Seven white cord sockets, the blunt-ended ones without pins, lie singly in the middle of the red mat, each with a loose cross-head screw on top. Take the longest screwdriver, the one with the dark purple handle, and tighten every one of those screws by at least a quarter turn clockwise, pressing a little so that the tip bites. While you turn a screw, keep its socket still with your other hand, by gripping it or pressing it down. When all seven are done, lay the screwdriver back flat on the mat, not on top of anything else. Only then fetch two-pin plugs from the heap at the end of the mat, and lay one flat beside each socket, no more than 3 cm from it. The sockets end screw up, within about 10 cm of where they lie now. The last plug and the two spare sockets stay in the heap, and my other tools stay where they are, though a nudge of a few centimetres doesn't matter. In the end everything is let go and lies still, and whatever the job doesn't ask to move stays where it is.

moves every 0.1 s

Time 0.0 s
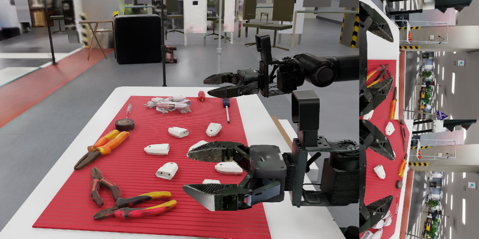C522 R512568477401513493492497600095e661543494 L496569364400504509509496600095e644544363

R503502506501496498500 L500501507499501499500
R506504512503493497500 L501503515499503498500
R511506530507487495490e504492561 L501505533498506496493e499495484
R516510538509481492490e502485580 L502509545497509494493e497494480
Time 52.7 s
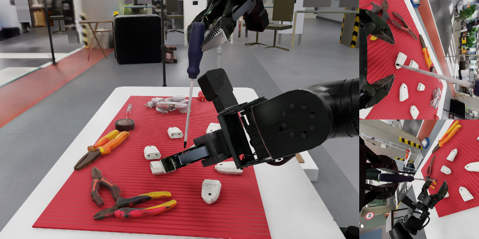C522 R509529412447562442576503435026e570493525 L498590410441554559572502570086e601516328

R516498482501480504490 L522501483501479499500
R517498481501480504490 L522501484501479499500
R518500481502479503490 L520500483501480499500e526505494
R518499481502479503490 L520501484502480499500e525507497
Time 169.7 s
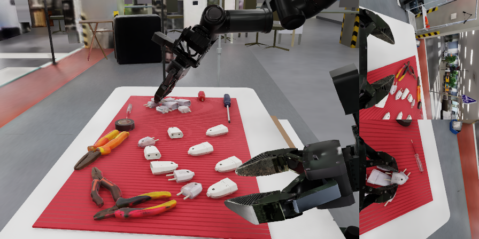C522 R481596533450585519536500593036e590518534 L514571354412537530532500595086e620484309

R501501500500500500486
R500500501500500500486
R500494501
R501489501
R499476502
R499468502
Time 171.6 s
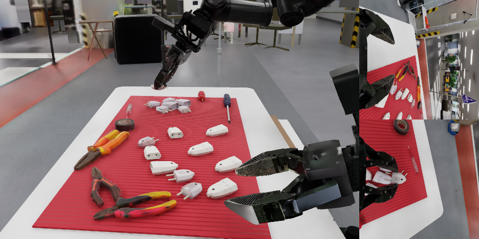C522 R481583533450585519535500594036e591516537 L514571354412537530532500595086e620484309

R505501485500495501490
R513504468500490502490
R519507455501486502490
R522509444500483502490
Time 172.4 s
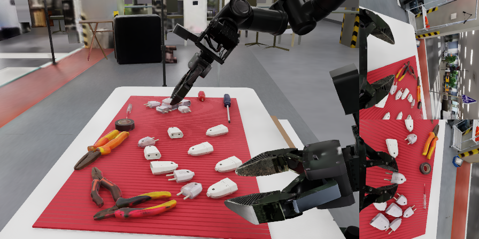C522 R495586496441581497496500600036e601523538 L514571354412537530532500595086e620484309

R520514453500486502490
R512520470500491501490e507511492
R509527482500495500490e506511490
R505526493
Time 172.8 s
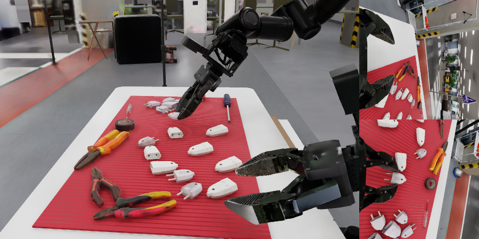C522 R499594485440579491484500599036e603526536 L514571354412537530532500595086e620484309

R503524497
R502516498
R503510498
R501504498500500500514
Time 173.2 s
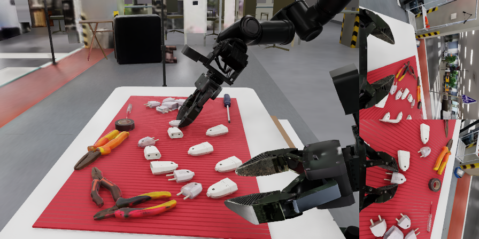C522 R499599485440580491484499599037e604528535 L514571354412537530532500595086e620484309

R501503498500500500511
R501502498500500500508
R501502498
R501502498
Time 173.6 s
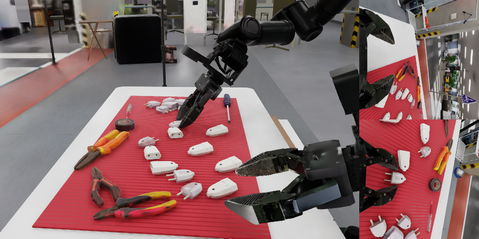C522 R499599485440580491484499599045e604528535 L514571354412537530532500595086e620484309

R501502498
hold
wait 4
R500496500
R500492500
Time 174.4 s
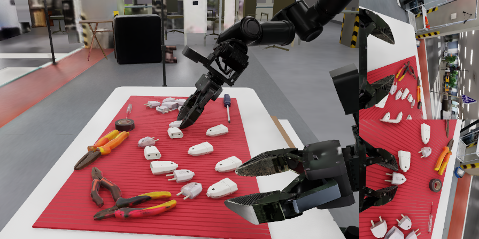C522 R500599485440580491484499599045e604528535 L514571354412537530532500595086e620484309

R499481499
R498473501
R492472510500498500500
R489476519500496500500
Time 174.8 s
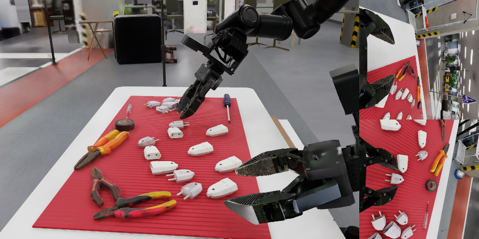C522 R499591486442580489482500598045e602525537 L514571354412537530532500595086e620484309

R483484530500495500500
R483494533501494499500
R483498537502494499500
R483499535501493498500
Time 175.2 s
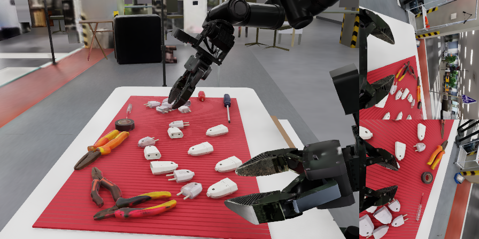C522 R493588496443581484473500596045e599518542 L514571354412537530532500595086e620484309

R483499537502493498500
R483498536502494499500
R488499526501496499500
R488500526501496499505
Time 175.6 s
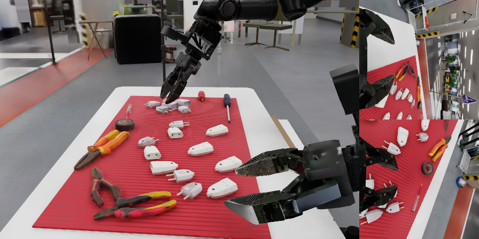C522 R487588509448583479463500593046e594510545 L514571354412537530532500595086e620484309

R486500530501494499505
R484499538502494499500
R488499528501496499500
R490499523501497499500
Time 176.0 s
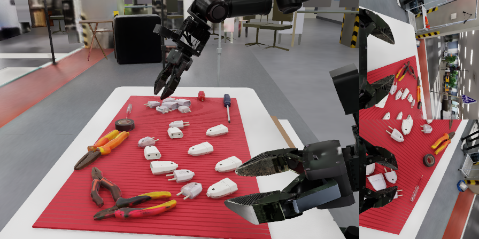C522 R481589521451584476456500590050e589505544 L514571354412537530532500595086e620484309

R490500519500496499500
R489499520501496499500
R492500518501497499500
R493499513
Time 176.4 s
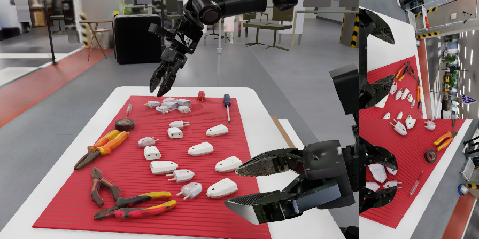C522 R478589528453584474451500587050e585503542 L514571354412537530532500595086e620484309

R495500511500499499500
R495499507500498499500
R496499507
R496499507500499500500
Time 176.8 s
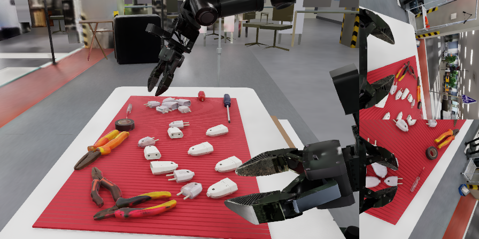C522 R476589531454585473449500586050e582502539 L514571354412537530532500595086e620484309

R497499507500498500500
R496499507
R498499505
hold
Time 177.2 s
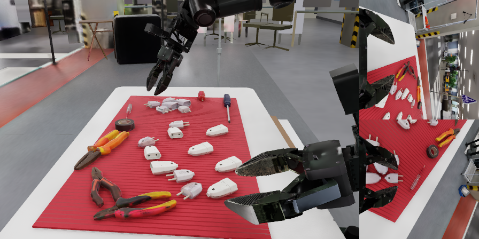C522 R475589533455585472448500585050e581501538 L514571354412537530532500595086e620484309

hold
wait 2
R499503500
R500508501
R500515500500499500500
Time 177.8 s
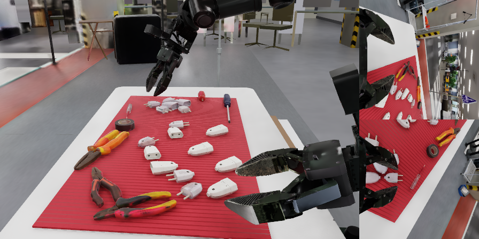C522 R474590533454584472447500585050e580502536 L514571354412537530532500595086e620484309

R501520500
R502521500
R502519500
R502513500
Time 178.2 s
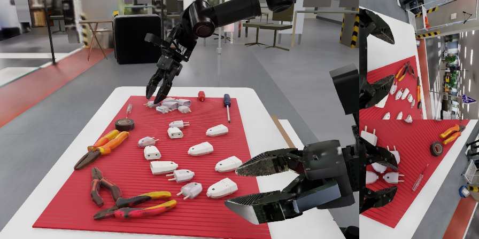C522 R474598533454584472447500585050e577504530 L514571354412537530532500595086e620484309

R502510501
R501505501500500499472
R500502499500500499472
R499499500500500500478
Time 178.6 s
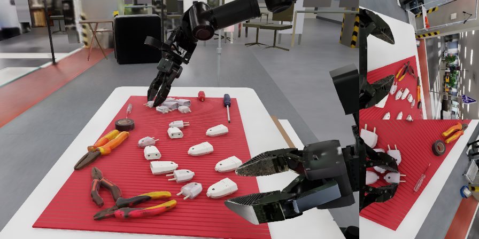C522 R475599533455585472447500585034e576504527 L514571354412537530532500595086e620484309

R500500500500500500488
R500500500500500500488
R500500500500500500488
R500497500
R500493500
R500483500
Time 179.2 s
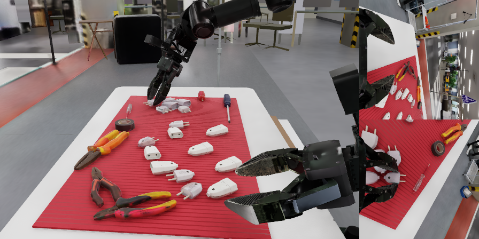C522 R475597533456585472447500585034e577503530 L514571354412537530532500595086e620484309

R500475499
R498471499
R497471498
R497478499
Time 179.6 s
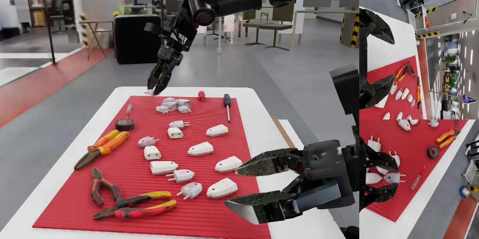C522 R475587533456585472447501585034e581500538 L514571354412537530532500595086e620484309

R497485499
R499493499
R499496500
hold
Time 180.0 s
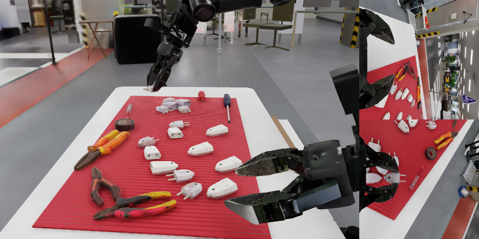C522 R475585533456585472447500585034e581499540 L514571354412537530532500595086e620484309

hold
hold
R502499491
R505500482
R513502460500497500490
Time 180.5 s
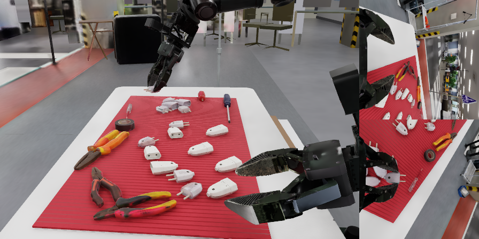C522 R477585528455585472447500585034e583500541 L514571354412537530532500595086e620484309

R518502445500496500490
R521501434499496500490
R522501434499496500490
R522501434499496500490
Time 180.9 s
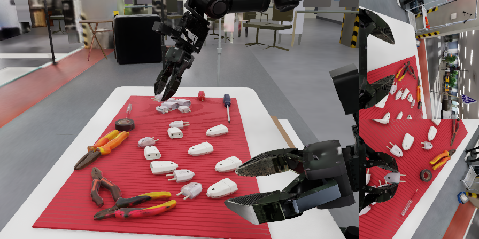C522 R484585507456585471444500583034e587504543 L514571354412537530532500595086e620484309

R521501432499496500490
R522501430499496500490e501525481
R522502432499496500490e500527476
R521501431498497501490
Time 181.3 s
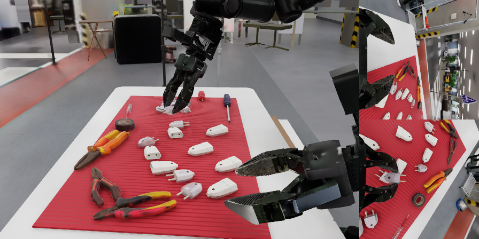C522 R494586477458585469440499580034e587514534 L514571354412537530532500595086e620484309

R522501432499497500490
R523501432499496499490
R522500432499496500490
R522501433499497500490
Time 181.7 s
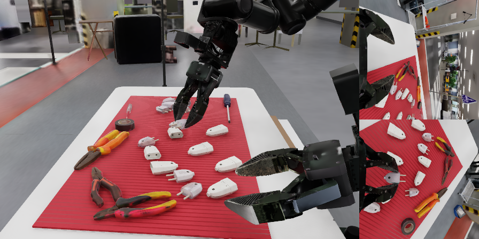C522 R503587451459585468437499578034e586521521 L514571354412537530532500595086e620484309

R523502432499497500490
R522503436499497499490
R522505439499497499490e495505466
R516515456e496501480
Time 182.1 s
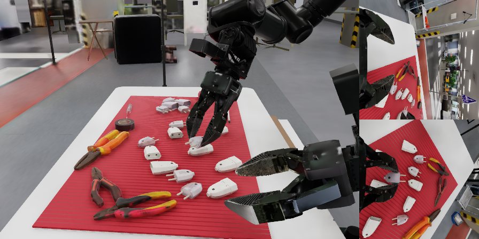C522 R511588425460585465434500576034e585526506 L514571354412537530532500595086e620484309

R510524473
R505528491
R504526495
R502519500
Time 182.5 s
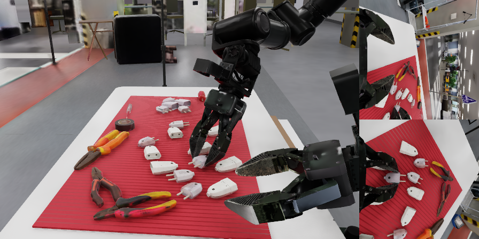C522 R512597421460585465434500575034e585527503 L514571354412537530532500595086e620484309

R502511501
R501505500500499500514e497496504
R501503500500499500511e496496504
R500502502501500500508
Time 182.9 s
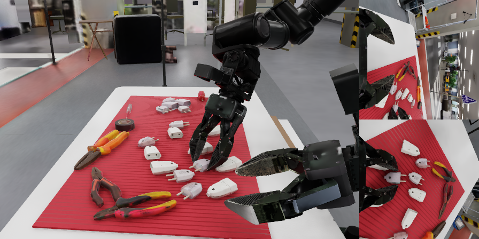C522 R513600421460585465433500575043e584526504 L514571354412537530532500595086e620484309

hold
hold
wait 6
R500495500
R500490500
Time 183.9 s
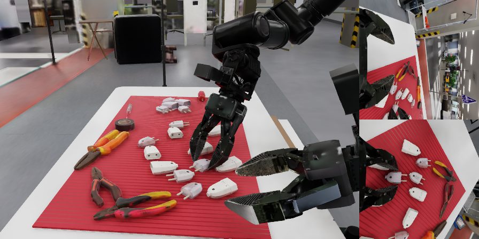C522 R513599421461585466434500575044e584526504 L514571354412537530532500595086e620484309

R499478500
R498470502
R493472517499501500500
R491480533500502499500e495488527
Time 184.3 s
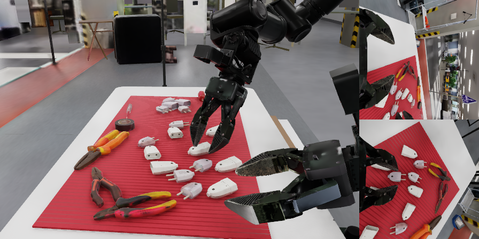C522 R513589425462586465434501575044e583524508 L514571354412537530532500595086e620484309

R487491554502504499500e498486538
R484497564502504500500
R486500568502504499505
R485499568502505499505
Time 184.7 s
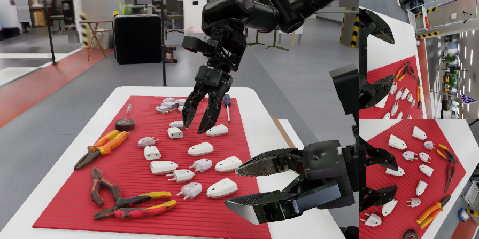C522 R508588450462587469438501579046e584518524 L514571354412537530532500595086e620484309

R485499568502505499505
R486499569502504499500
R486499568502504498500
R486500569502505498500
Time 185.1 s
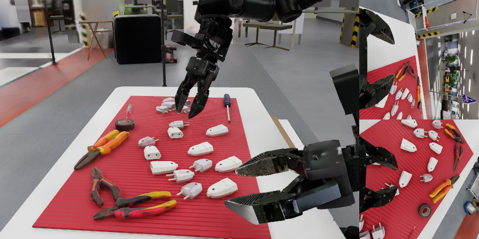C522 R502588477463589473443502582049e587511537 L514571354412537530532500595086e620484309

R486500569502505499500
R487501571503505498500
R488501570503505498500
R487500569503505498500
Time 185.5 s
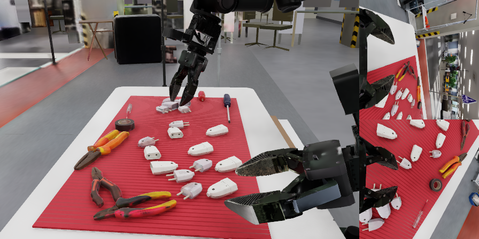C522 R497588505464591477448501586049e589504545 L514571354412537530532500595086e620484309

R488501570503504498500
R487501570502504498500
R489501570502505498500
R489501567503505498500e494494498
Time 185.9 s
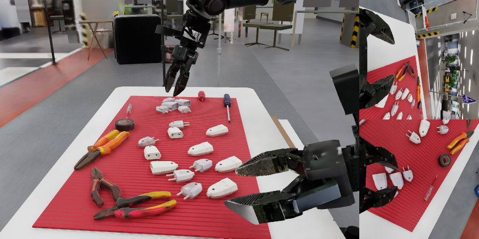C522 R492589532466592481453501588049e588498547 L514571354412537530532500595086e620484309

R492501550502504499500e494498495
R494500529
R497500513
R499500505
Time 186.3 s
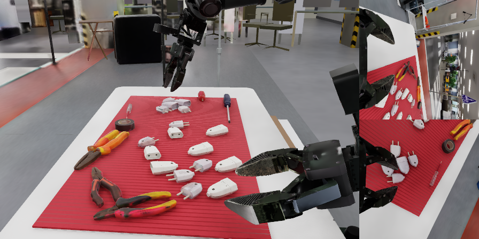C522 R490589544466592483456500590049e586498546 L514571354412537530532500595086e620484309

hold
hold
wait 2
R500505500501500499500
R500509500
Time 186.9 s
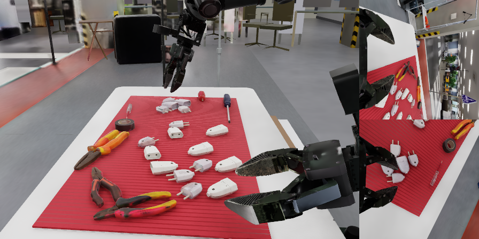C522 R490590544466593484456500590049e586498545 L514571354412537530532500595086e620484309

R500515499
R501519501500501500500
R503521501
R502519501
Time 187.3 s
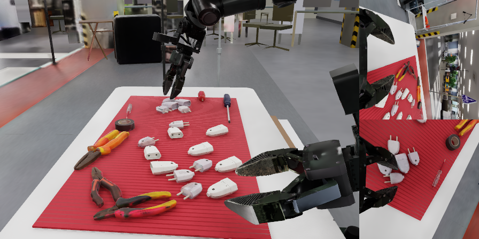C522 R489597543466593484456500590049e585501542 L514571354412537530532500595086e620484309

R501513501
R502510500
R501505500500500500472
R502503500500500500472
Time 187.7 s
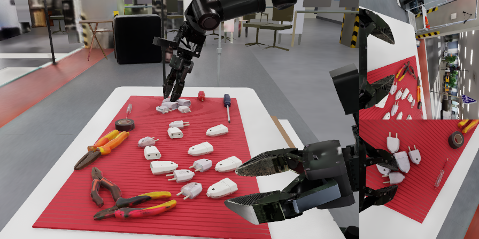C522 R490600543466593484456500590039e584502541 L514571354412537530532500595086e620484309

R501501501500500500479
R501500500500500500487
R501500500500500500487
R501501501500500500487
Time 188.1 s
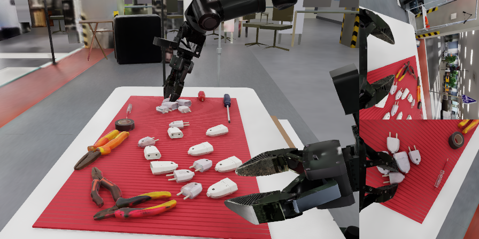C522 R490600543466593484456500590035e584502541 L514571354412537530532500595086e620484309

R501497501
R500493501
R499482501
R498473500
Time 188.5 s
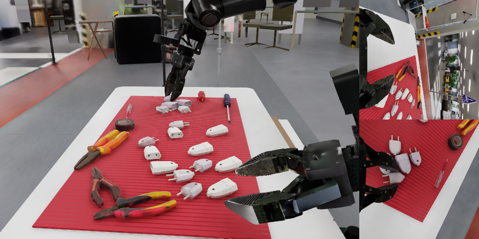C522 R491596544467593484456500590035e585501543 L514571354412537530532500595086e620484309

R496469500
R497470499
R497477499
R497484500
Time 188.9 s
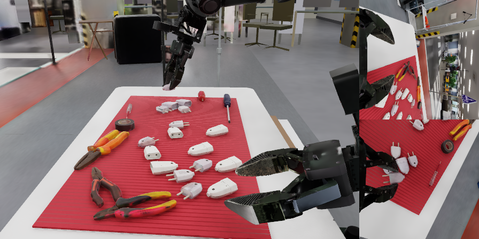C522 R490587544466593484456500590035e586497547 L514571354412537530532500595086e620484309

R499493499
R499496500
hold
hold
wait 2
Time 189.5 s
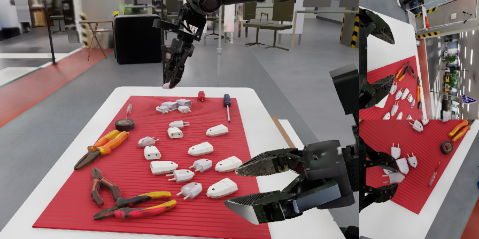C522 R490585543466593484456500590035e587496547 L514571354412537530532500595086e620484309

hold
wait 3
R501501492500502500490
R502501483
R504502462499504500490
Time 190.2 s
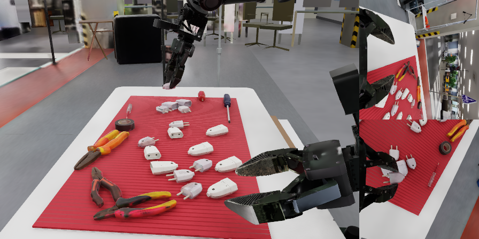C522 R491585540465593486460499592035e587498547 L514571354412537530532500595086e620484309

R505502446499506501490
R506502433498506502490
R507502433498507502490
R507503432498507501490
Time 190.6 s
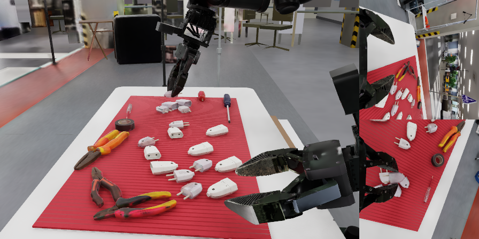C522 R493586516462592491471498596035e588508540 L514571354412537530532500595086e620484309

R507502432498507501490
R507502432497508501490
R508503434497508501490
R509504433497508501490
